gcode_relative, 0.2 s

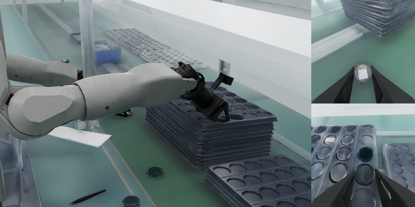R 731 -273 156, 70 10 -71, 7 -100 -6, 51. L 579 203 11, 67 -44 -59, -58 -81 -6, 42. Camera 106 -1238 635, 36 86 -36, 92 -39 0

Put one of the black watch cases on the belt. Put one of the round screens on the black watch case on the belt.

T1 G91 G1 X-2.2 Y1.5 Z-3.5
T2 G91 G1 X0.2 Y-0.5 Z12.5 A0.0 B0.1 C0.4 S36.9
